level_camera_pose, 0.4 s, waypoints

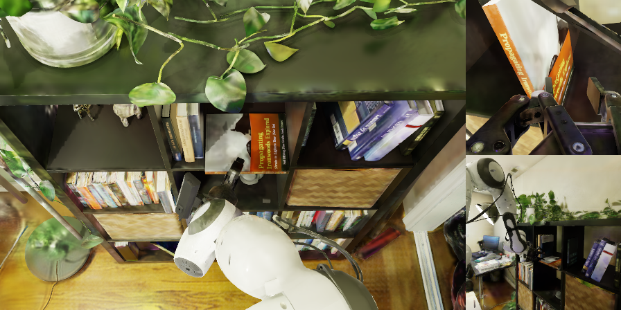R 14 1099 513, 30 39 87, 28 -91 31, 41. Camera 1518, 0 89 45, 100 0 0
R504775378530539587528409531041

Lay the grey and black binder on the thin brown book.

R492762378512537592577438515042
